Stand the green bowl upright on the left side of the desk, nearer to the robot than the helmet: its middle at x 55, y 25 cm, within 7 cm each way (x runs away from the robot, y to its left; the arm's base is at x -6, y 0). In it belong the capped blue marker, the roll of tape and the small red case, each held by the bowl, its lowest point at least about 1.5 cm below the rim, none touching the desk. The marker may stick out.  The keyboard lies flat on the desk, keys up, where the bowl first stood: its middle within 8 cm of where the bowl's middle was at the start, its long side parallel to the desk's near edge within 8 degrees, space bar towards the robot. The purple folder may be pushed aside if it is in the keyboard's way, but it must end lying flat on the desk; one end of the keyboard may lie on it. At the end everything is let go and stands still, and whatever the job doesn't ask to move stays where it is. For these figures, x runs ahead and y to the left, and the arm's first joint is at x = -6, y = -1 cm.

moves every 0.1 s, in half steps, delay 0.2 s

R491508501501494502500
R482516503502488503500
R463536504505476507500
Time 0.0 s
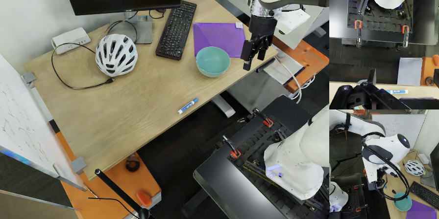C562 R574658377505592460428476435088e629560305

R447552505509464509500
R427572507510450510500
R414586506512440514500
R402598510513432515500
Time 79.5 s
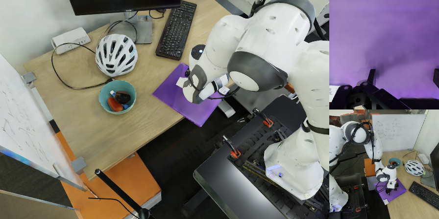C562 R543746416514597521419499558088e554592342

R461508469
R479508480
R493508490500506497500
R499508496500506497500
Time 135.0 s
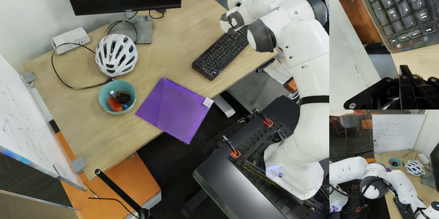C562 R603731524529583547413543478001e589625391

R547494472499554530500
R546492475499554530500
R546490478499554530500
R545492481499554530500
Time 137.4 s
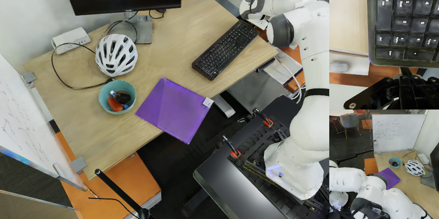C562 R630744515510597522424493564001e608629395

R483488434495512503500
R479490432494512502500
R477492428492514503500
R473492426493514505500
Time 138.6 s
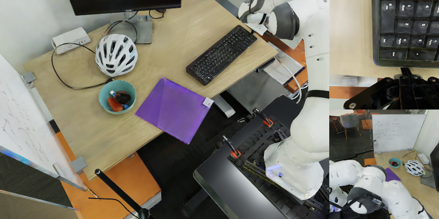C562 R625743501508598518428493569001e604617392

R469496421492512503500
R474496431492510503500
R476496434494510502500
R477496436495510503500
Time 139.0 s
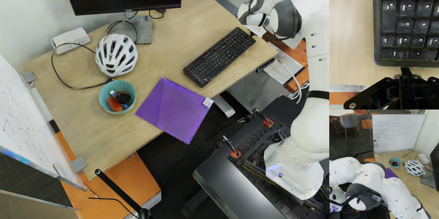C562 R623743496507598517430493571001e603613391

R478498437495510503500
R479498442494510502500
R479498442494510502500
R477498443494510502500
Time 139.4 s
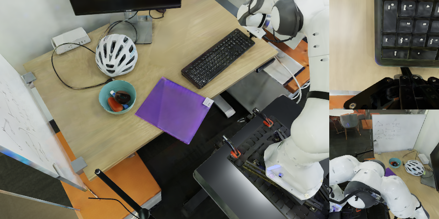C562 R622743493506599516431492572001e602611390

R478498440494510502500
R478500444496510501500
R481498448496510501500
R484498453496508501500
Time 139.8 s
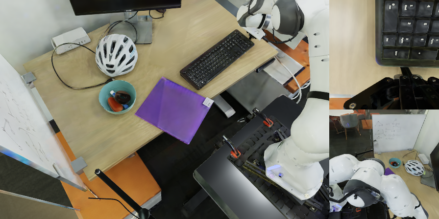C562 R621743491505599515431493572001e602609389

R484498455496508501500
R486498459496508501500
R486498459496508501500
R488500462496508501500
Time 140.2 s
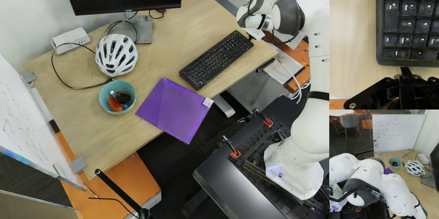C562 R620743490505599515432493573001e601609389

R494500467497506500500
R502500474
R507500483
R509500489
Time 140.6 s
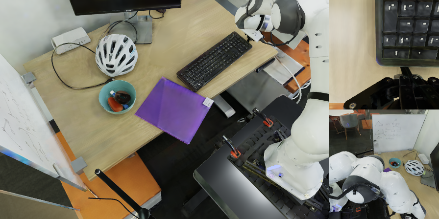C562 R617743487505599514434493575001e600606388

R510502493
R509502496
R509504499
R507502500
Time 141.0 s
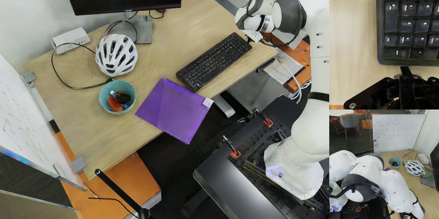C562 R617742485505599514435493575001e600605387

R505502504
R503500505
R502500506
R502500506
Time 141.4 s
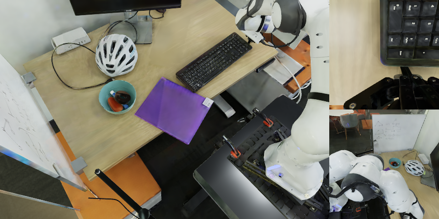C562 R618743484506599513435494575001e600605387

R502500506
R502500506
R502500506
R500500507
R500500507
R500500507
R499500506
R501502504
R501504502
R501504502
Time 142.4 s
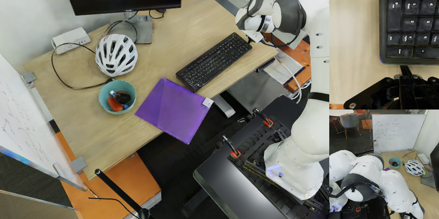C562 R618742485506599513435493575001e600605387

R501504502
R507492507500500500514
R515482511
R515450507498500501515
R512422499498498501506
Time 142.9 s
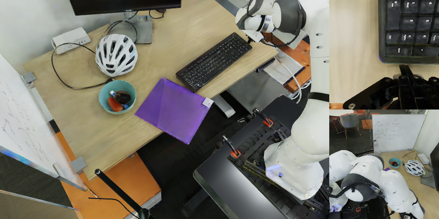C562 R618742485506599514435493575003e600605387

R505384472497498502528
R498354445497498502525
R494344411496496501540
R491344382494496502537
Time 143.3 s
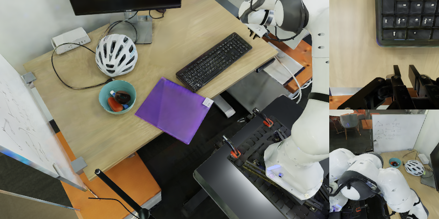C562 R621733488506599515436492576025e600600384

R488364374494498502540
R489384376495498503535
R490414395495498503533
R491438411497500502524
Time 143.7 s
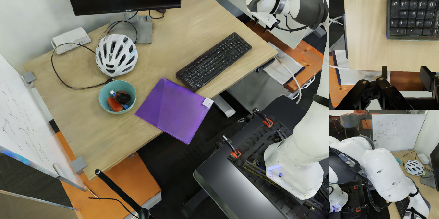C562 R621712479507599515435493575060e600585373

R494462436497500502516
R494480453497500500507
R496490466
R496492473
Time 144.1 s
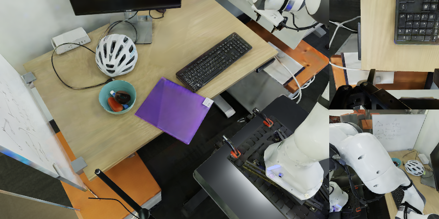C562 R620703471505599514435493575088e601576364

R497492478
R498490480
R499490484
R498490487
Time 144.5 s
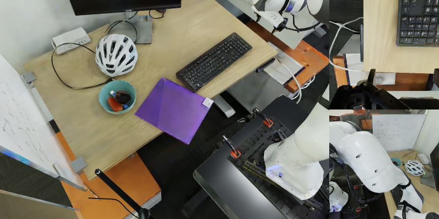C562 R620703469506599514435494576088e602575362

R500494493
R498498497
hold
R500502503
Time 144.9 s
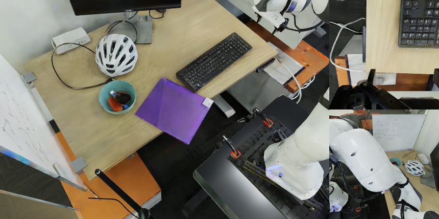C562 R620702467506599513435494575088e602573361

R501504504
R501502504
R502502503
R502502503
R502502503
R502502503
R502502503
R501502504
R501502504
R501502504
R501502504
R501502504
R501502504
R501502504
R501502504
hold
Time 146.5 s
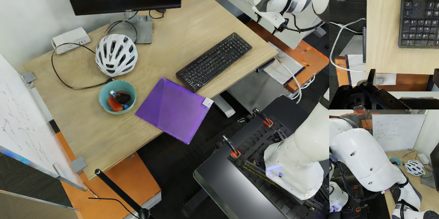C562 R620702467506599513435494575088e602573360

hold
hold
hold
hold
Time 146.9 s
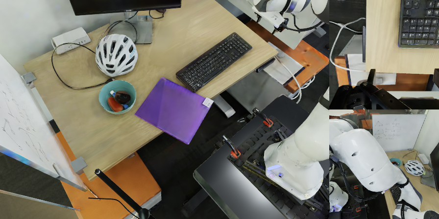C562 R620702467506599513434494575088e602574361

hold
hold
hold
hold
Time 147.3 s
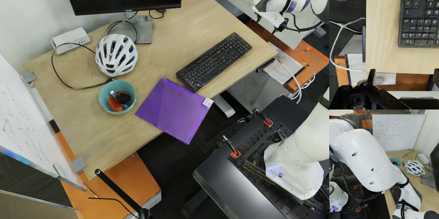C562 R620702467506599513434494575088e602574361

done
